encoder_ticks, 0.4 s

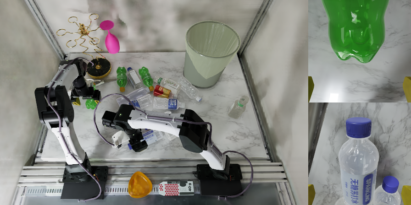R joints 73 124 108 -80 5 -45, 143 67 98, 6 -12 -99, 90 43 0, 87. L joints 5 115 91 -75 0 0, 340 329 83, -16 -2 -99, 7 -100 0, 86. Camera -164 -10 951, 50 0 -87, -1 -100 -1
2875,3455,3279,1142,2110,1540,87,2108,3360,3086,1190,2043,2047,86

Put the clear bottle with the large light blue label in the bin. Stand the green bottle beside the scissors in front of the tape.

2881,3461,3285,1121,2135,1539,88,2108,3360,3086,1190,2043,2047,86
